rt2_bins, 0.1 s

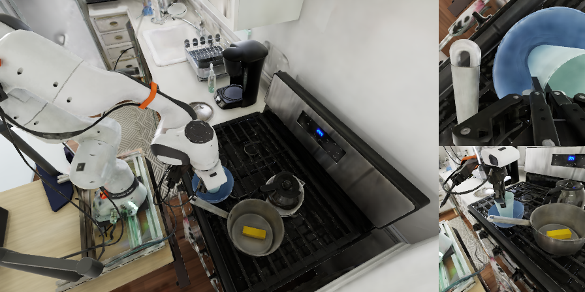R 309 -168 151, 9 10 -99, 65 75 13, 4. Camera 183 -535 867, 26 57 -78, 91 -41 0

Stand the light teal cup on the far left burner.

0 128 128 142 128 128 128 255
